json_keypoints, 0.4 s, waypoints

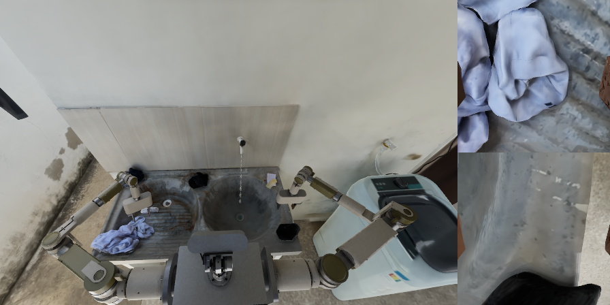R 394 -402 99, 0 0 -100, -2 -100 0, 84. L 397 495 34, -25 9 -97, 51 -83 -21, 80. Camera -111 -14 1163, 68 -4 -74, -5 -100 1
{"right": {"points": [393.3, -402.0, 219.2, 394.8, -350.2, 99.1, 393.0, -454.1, 99.2]}, "left": {"points": [427.0, 484.0, 149.7, 422.9, 453.0, 23.6, 372.1, 536.1, 44.1]}}

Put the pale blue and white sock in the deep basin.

{"right": {"points": [393.4, -402.2, 219.2, 394.8, -350.2, 99.2, 393.0, -454.2, 99.2]}, "left": {"points": [407.5, 493.7, 79.4, 401.9, 461.9, -46.1, 353.6, 545.2, -26.7]}}
